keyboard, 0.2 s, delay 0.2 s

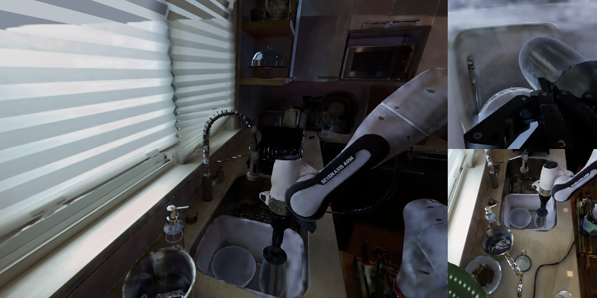R 183 586 503, -4 99 -13, -36 -14 -92, 5. Camera 836, 0 37 93, 100 0 0

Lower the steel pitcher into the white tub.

> d1 f13 x5
